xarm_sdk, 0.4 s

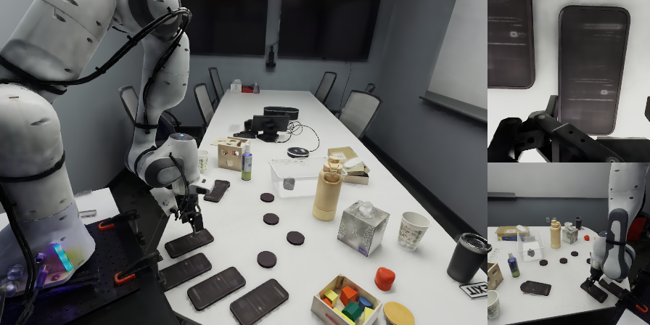R 348 77 52, 2 1 -100, -4 100 0, 88. Camera 83 -608 653, 52 74 -43, 83 -56 3
arm.set_servo_cartesian([347.5, 77.1, 52.0, 179.7, 1.2, -177.8])
arm.set_gripper_position(849)

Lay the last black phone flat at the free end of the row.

arm.set_servo_cartesian([390.6, 124.6, 75.8, 180.1, 1.2, -170.1])
arm.set_gripper_position(850)
